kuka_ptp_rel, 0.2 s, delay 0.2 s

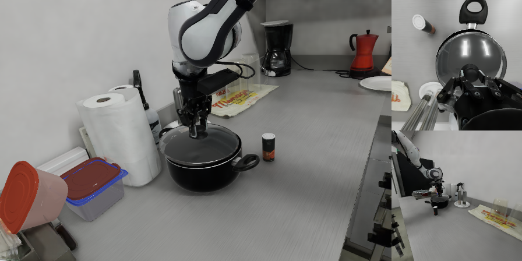R joints 11 39 -1 -94 -2 133 13, 680 124 157, 1 0 -100, 2 100 0, 47. Camera 251 606 483, 60 -66 -45, -78 -62 -13

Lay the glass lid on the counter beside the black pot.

PTP_REL {A1 0.04, A2 0.18, A3 0.01, A4 0.09, A5 0.00, A6 0.11, A7 0.06}
GRIP(6.8)
